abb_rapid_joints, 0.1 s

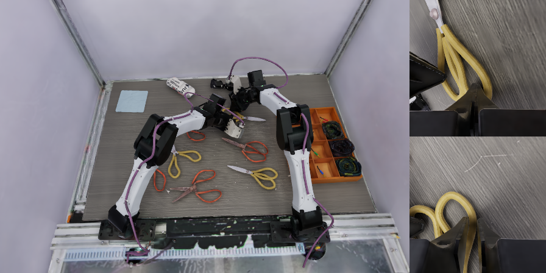R joints 13 143 115 -26 -35 -32, 549 -92 22, 33 67 -66, 85 -51 -9, 10. L joints -36 138 101 -13 16 85, 480 -64 15, 33 -59 -74, -68 39 -62, 0. Camera -169 -4 955, 51 3 -86, 2 -100 -3
T_ROB_R: MoveAbsJ [12.8,143.2,114.7,-25.7,-34.7,-32.4], vmax, fine, tool0;
T_ROB_R: g_MoveTo 10.2;
T_ROB_L: MoveAbsJ [-36.3,138.4,101.2,-12.7,16.1,85.1], vmax, fine, tool0;
T_ROB_L: g_MoveTo 0.0;

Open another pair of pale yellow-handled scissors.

T_ROB_R: MoveAbsJ [12.7,142.4,115.1,-27.6,-35.1,-32.8], vmax, fine, tool0;
T_ROB_R: g_MoveTo 0.0;
T_ROB_L: MoveAbsJ [-40.0,134.1,93.9,-11.7,13.8,81.6], vmax, fine, tool0;
T_ROB_L: g_MoveTo 0.3;
